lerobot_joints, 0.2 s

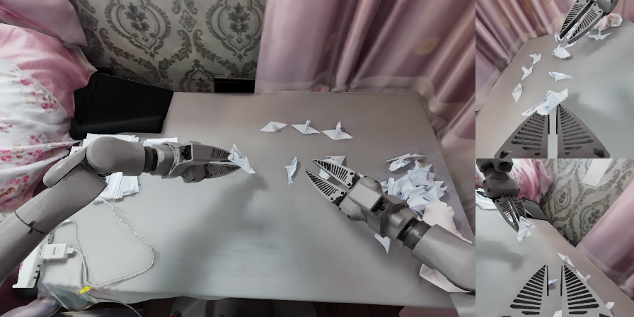R joints -75 -39 10 -119 5 -8 37, 527 -187 129, 72 57 -38, 69 -59 42, 24. L joints 20 51 43 -101 -14 16 -48, 558 19 90, 29 -72 -63, -95 -11 -30, 13. Camera 236 -21 716, 48 5 -88, 3 -100 -4
{"right_j1.pos": -75.2, "right_j2.pos": -38.9, "right_j3.pos": 10.4, "right_j4.pos": -119.2, "right_j5.pos": 5.1, "right_j6.pos": -8.0, "right_j7.pos": 37.2, "right_grip.pos": 20, "left_j1.pos": 20.1, "left_j2.pos": 50.7, "left_j3.pos": 43.3, "left_j4.pos": -101.0, "left_j5.pos": -14.1, "left_j6.pos": 16.1, "left_j7.pos": -47.8, "left_grip.pos": 11}

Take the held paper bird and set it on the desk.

{"right_j1.pos": -79.2, "right_j2.pos": -34.2, "right_j3.pos": 12.1, "right_j4.pos": -124.8, "right_j5.pos": 5.3, "right_j6.pos": -16.4, "right_j7.pos": 30.6, "right_grip.pos": 27, "left_j1.pos": 23.4, "left_j2.pos": 52.8, "left_j3.pos": 40.2, "left_j4.pos": -103.7, "left_j5.pos": -19.1, "left_j6.pos": 24.4, "left_j7.pos": -44.6, "left_grip.pos": 11}
